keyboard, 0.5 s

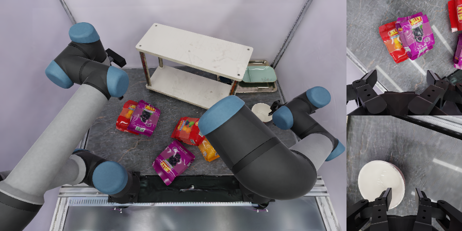R 459 844 458, -9 97 23, 34 25 -91, 40. L -281 634 488, -1 100 1, 76 1 -65, 85. Camera 947, -4 86 50, 100 5 0

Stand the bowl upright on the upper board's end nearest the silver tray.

R> a4 f38 w9 x40
